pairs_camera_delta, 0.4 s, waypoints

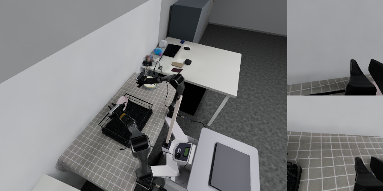R -59 -136 1377, -63 -1 77, 51 -76 40, 17. L -243 79 1041, -72 -50 49, 69 -63 36, 26. Camera 1101, 1 -68 -73

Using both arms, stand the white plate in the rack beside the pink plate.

R: position x=+70 y=-28 z=+72 rotation rx=-25.7 ry=+13.3 rz=+18.8 grip=+1 | L: position x=+0 y=+0 z=+0 rotation rx=-0.2 ry=+0.1 rz=+0.2 grip=-1
